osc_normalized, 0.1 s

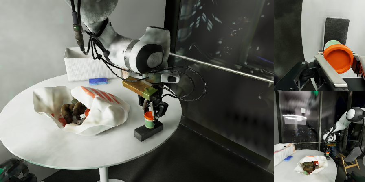R 556 -176 81, 0 0 -100, 41 91 0, 49. Camera -34 -367 516, 82 35 -46, 41 -91 3

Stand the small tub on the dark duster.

[0.003, 0.004, -0.014, 0.000, 0.000, 0.000, 0.80]
